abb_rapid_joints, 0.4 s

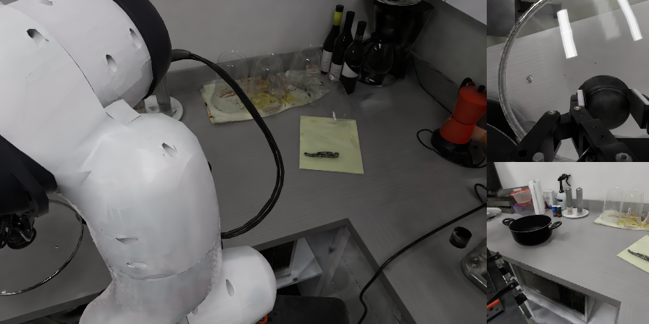R joints 25 0 38 -142 -3 142 59, 217 421 204, 0 0 -100, -10 99 0, 47. Camera -176 -84 874, 69 2 -73, 3 -100 0
MoveAbsJ [25.1,0.4,37.7,-142.0,-2.5,141.7,59.1], vmax, fine, tool0;
g_MoveTo 46.6;

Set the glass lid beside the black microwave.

MoveAbsJ [28.3,10.8,37.5,-137.0,-13.2,144.1,70.8], vmax, fine, tool0;
g_MoveTo 6.8;
